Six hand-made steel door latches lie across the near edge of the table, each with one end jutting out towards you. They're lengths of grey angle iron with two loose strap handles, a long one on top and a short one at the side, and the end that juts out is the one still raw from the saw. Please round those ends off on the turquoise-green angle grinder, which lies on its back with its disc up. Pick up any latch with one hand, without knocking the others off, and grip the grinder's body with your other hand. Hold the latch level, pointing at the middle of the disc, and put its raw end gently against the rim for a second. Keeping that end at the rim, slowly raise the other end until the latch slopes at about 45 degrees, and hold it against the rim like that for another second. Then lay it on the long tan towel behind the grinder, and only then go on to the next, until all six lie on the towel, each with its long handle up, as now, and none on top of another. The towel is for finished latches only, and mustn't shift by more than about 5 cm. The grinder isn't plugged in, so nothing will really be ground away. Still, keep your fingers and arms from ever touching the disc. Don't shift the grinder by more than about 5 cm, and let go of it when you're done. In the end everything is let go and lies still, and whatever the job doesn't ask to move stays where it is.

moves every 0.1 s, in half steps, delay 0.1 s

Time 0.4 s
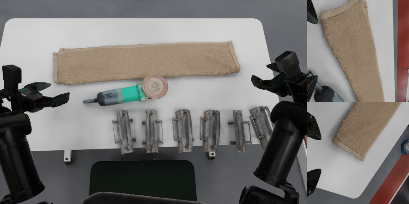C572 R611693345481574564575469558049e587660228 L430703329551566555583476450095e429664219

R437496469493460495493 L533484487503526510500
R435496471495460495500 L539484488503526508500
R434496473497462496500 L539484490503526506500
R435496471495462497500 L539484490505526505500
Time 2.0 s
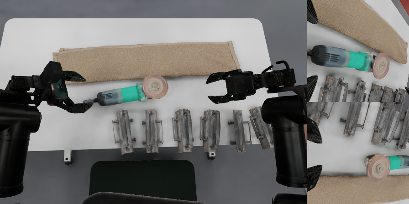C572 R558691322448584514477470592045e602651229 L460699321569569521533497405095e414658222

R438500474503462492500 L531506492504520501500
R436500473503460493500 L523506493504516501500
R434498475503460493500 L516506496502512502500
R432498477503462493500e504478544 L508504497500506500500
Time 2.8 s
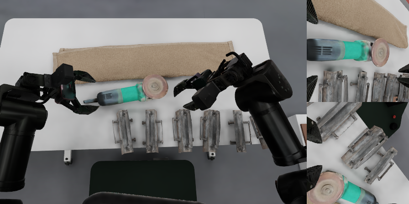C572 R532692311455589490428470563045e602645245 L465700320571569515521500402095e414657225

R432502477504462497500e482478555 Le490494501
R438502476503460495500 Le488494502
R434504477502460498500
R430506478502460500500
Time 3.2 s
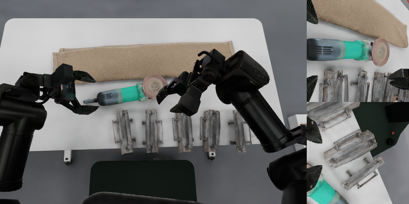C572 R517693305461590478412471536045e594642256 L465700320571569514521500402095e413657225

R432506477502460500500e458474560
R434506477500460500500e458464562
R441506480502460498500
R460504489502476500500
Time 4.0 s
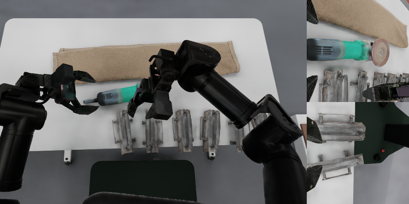C572 R497696297473590465405470497045e577636271 L465700320571569515521500402095e413657225

R485502496500488498500
R481504493500488500500
R477502491500488500500e479472523
R483502494500490500500e485468524
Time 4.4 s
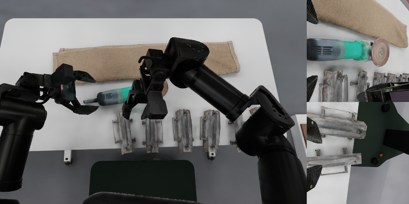C572 R493696295476589462405470490045e573632275 L465700320571569515521500402095e413657225

R494500501502492498500
R492502499502494498500
R490502497500494500500
R489502495500492500500e484482512
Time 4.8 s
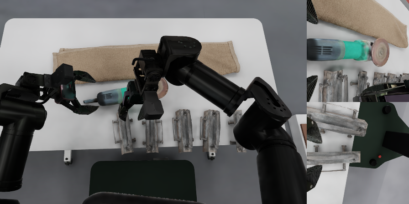C572 R491697295478590462406470485045e570628278 L465700320571569515521500402095e413657225

R490502497500494500500e486478514
R496500501
hold
hold
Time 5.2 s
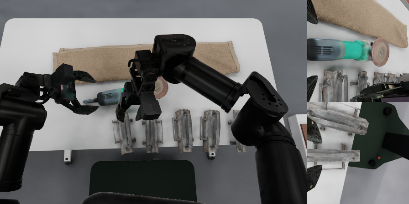C572 R491697295479590461406471483045e568627279 L465700320571569515521500402095e413657225

hold
R497508496
R495518491
R492534483
R489546477
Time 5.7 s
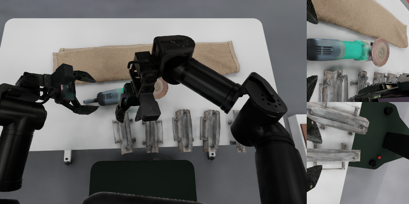C572 R489701293478590462406470483045e567629278 L465700320571569515521500402095e413657225

R488548475
R488544475
R494528483
R494524487
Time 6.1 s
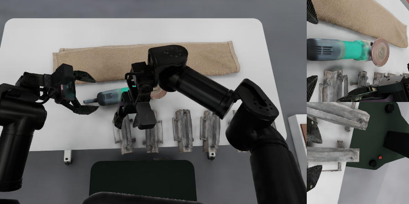C572 R487708290479590462406470483045e565631277 L465700320571569515521500402095e413657225

R495524491
R496526486
R499516490
R499514492
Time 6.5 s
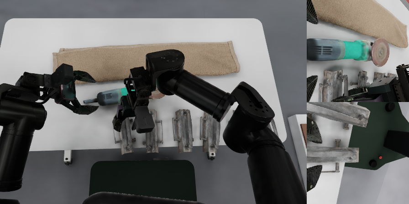C572 R487711288479590462406470483045e564633276 L465700320571569515521500402095e413657225

R497514492
R497516490e496496503
R497516490e496496503
R499514496
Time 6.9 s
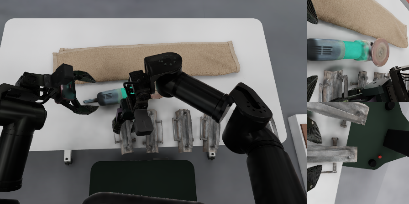C572 R486714286478590461406470483045e564633276 L465700320571569515521500402095e413657225

R500510498
R500506498500500498460
R500504498500500498460
R500502498500500500463
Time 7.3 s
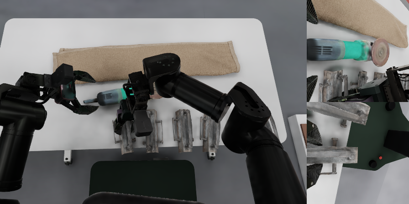C572 R486715287479590462406471483034e563633276 L465700320571569515521500402095e413657225

R500502498500500500466
R500502498500500500466
R500502498500500500466
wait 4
R500484500 L504502501
R500466498 L506506501
R498440500 L510510503
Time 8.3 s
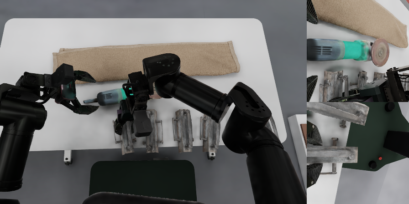C572 R486713286480590461406472483034e565632276 L465700320571569515521500402095e413657225

R497424505 L512512502
R497440507 L512510500
R519450505500510502490 L510510501
R543450504500520502490 L512512502
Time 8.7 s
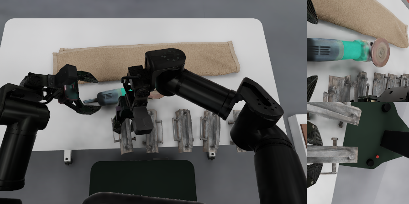C572 R487702286479590462405472486034e572630276 L467702320570569515521500402095e414657226

R549450503500520502490 L514512502
R555466500500522502490 L514512502
R563476499500526502490 L514514502
R563482499500526500490 L514514502
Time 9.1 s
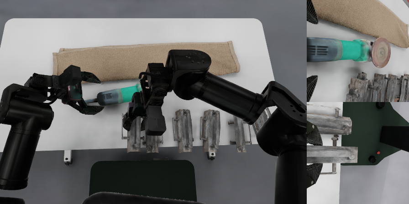C572 R500695286472590467404472504034e591628270 L470705321570569515521500402095e415658226

R563486501500526502490 L516514502
R567488501500528502490 L519516503
R563494501500526500490 L516514502
R559494506502526502490e563494447 L516516502
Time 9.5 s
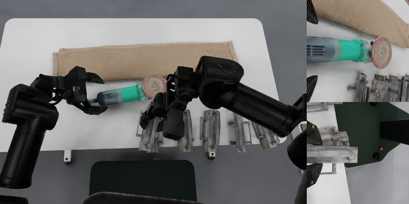C572 R511694287467590472406472520034e604626262 L473707321571569515521500402095e417659227

R564492511502530502490e562490441 L519520503
R556494510500526500490 L518518501
R553494517500524500490 L521518503
R556494526500530502490 L521520505
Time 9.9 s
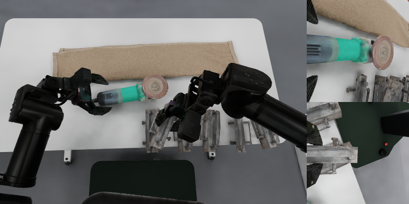C572 R524693290461590481413471540034e616623252 L476711322570569515521500402095e419659228

R550496527500526500490 L520516501
R547494530500524500490 L518518501
R546492540502528502490 L521520505
R544494540502524500490 L519518503
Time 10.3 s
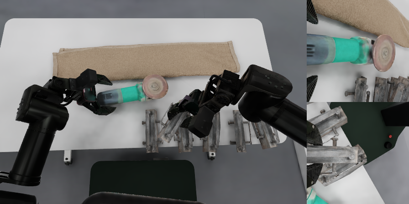C572 R534693297459590488422472556034e621619247 L480714323570569515521500402095e421660228

R538494541500524502490 L510508501500498500460
R538494553500528502490 L504504499500498500460
R542496555502526500490 L504502497500500500460
R534494558502524500490 L502502500500500500460
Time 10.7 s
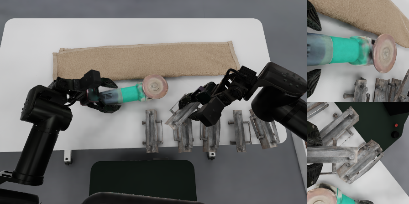C572 R542693306457590496433472569034e623617245 L481715323570569515521500402059e422660229

R533494564500526500490 L502502500500500500460
R532492568502526502490 L502502500500500500460
R526490571502528502490 L502502500500500500460e490496501
R529492573502528502490e491516507 L502502500500500500460e490496501
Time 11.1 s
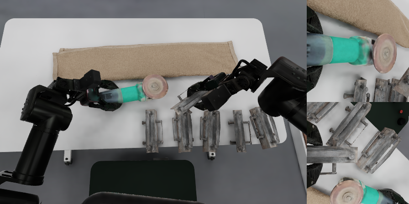C572 R548694317458591503446472580034e623617245 L481715323570569515522500402059e422660229

R524492567502524502490e489516508
R520498556502524502490
R513500547502524502490
R510496543502520502490
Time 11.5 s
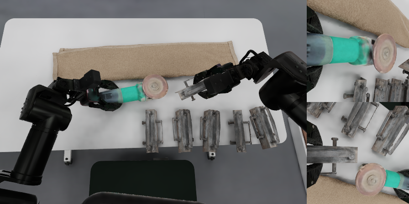C572 R553694329459590512463471588034e621619247 L481715323570569515522500402059e421660229

R507496533500516502490
R503494524502510502490
R492496517502510502490
R488500512502512500490
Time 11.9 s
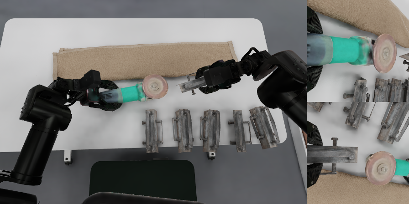C572 R555695333460590515470472591034e620621248 L481715323570569515522500402059e421660229

R481502507502510502490
R482502505502508502490
R488502504500508502490
R486502504502506502490
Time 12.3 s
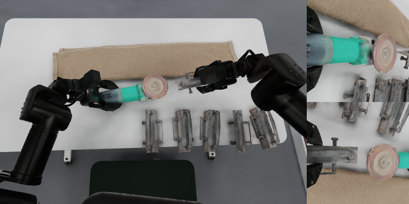C572 R553697334461590518477472593034e619622248 L481715323570569515522500402059e421660229

R486502504502506500490
R486500504502506500490
R490496503
R494494503
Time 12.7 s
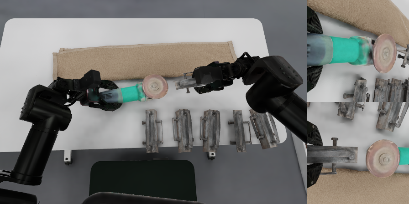C572 R551698334462590520481471594034e619623248 L481715323570569515522500402059e421660229

R496494503
R496494503
R497494505
R499494504
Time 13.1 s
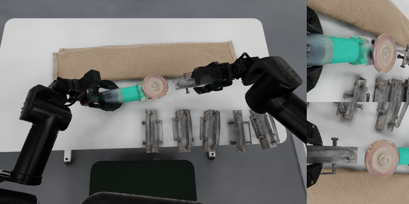C572 R551698334462590520481471594034e619623248 L481715323570569515522500402059e421660229

R499496504
R498496502
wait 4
R492500499
R484500498
R484500498
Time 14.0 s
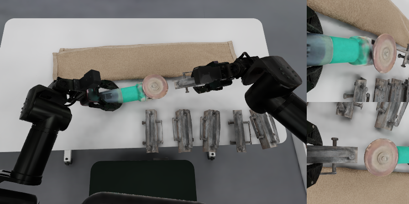C572 R549697334462590521481470594034e618623248 L481715323570569515522500402059e421660229

R486502498
R488502498
R483502494
R485502494
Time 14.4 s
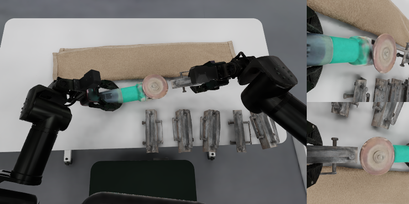C572 R546697334462590521481470594034e617624249 L481715323570569515522500402059e421660229

R487504494
R489504495
R491502495
R493502497
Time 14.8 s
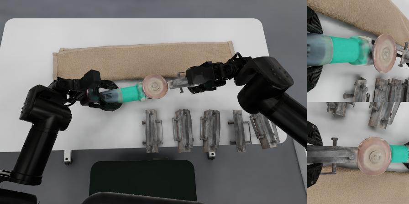C572 R545697334462590521481470594034e617625250 L481715323570569515522500402059e421660229

R497502496
R497502496
R497502496
R499502496
R499502496
R499502496
R499502496
R498502498
hold
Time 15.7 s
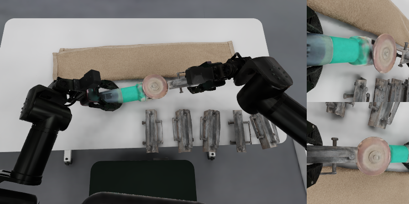C572 R545697334462590521481470594034e616625250 L481715323570569515522500402059e421660229

hold
hold
hold
hold
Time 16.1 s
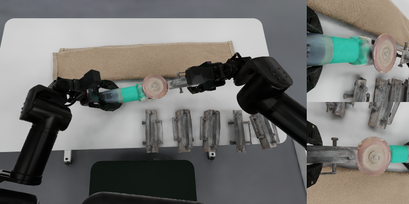C572 R545697334462590521481470594034e616625250 L481715323570569515522500402059e421660229

hold
hold
hold
hold
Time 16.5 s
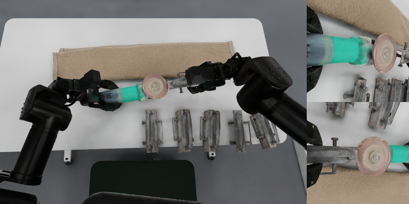C572 R545698334462590521481470594034e616625250 L481715323570569515522500402059e421660229

hold
hold
R500498498499498496490
R500496498501498494490
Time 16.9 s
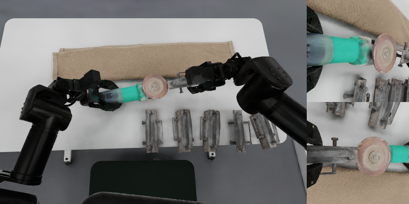C572 R545698333463591520481471594034e616625250 L481715323570569515522500402059e421660229

R498490500504500487490
R498484502504500483490
R495480505505500481490
R495478505507500479490
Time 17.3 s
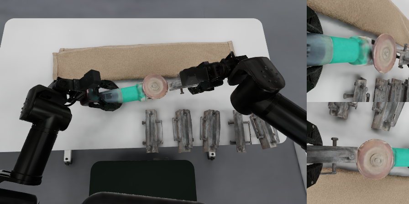C572 R545696333474594522478472593034e614624253 L481715323570569515522500402059e421660229

R495478505507498479490
R495478505507498479490
R493478505507500479490
R493478505507500479490
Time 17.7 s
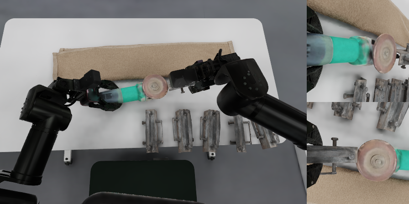C572 R545693333491596525472473592034e610624259 L481715323570569515522500402059e421660229

R491478505507500479490
R491478505507498479490
R491480505507498479490
R490480503507500479490
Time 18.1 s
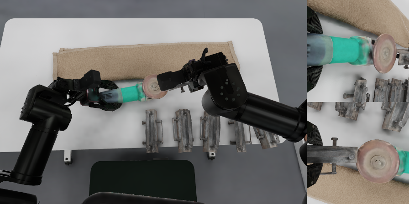C572 R544689333507596529468475591034e604622266 L481715323570569515522500402059e421660229

R490480503505500479490
R489482506505500479490
R489482506507500477490
R489482506507498477490
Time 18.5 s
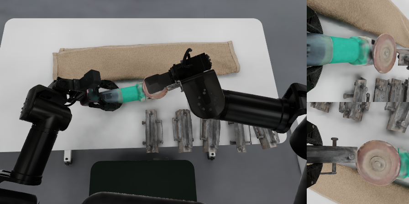C572 R543687332520593531465478591034e597619272 L481715323570569515522500402059e421660229

R489484506507498479490e457458540
R490486503505500481490e455452541
R492488503504498485490
R494492503505498491490
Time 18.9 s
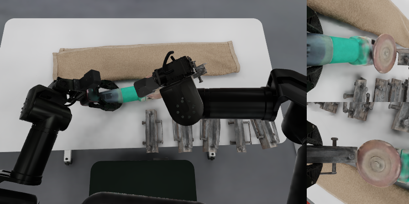C572 R541684332532589533461480590034e589613279 L481715323570569515522500402059e421660229

R497496505
R499498504e491484509
Re493484507
hold
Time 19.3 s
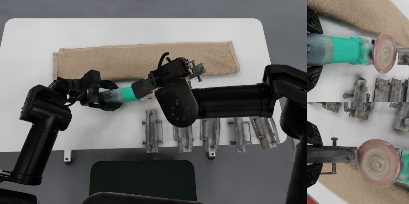C572 R541684333534588535460480590034e587611280 L481715323570569515522500402059e421660229

hold
hold
hold
R498502500
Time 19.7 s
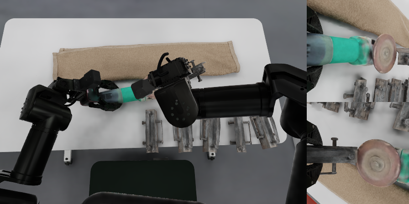C572 R541684333533588535460479589034e587610281 L481715323570569515522500402059e421660229

R496504499
R496502499
Re491486507
Re493486507
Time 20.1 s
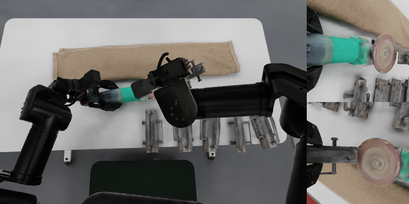C572 R540684333533587535461478590034e587610281 L481715323570569515522500402059e421660229

hold
R497502496
hold
hold
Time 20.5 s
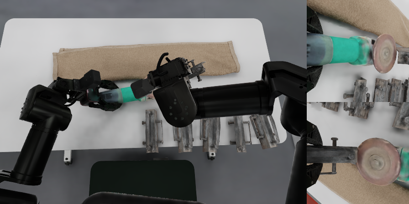C572 R540684333533587535461479589034e586609281 L481715323570569515522500402059e421660229

hold
hold
hold
hold
hold
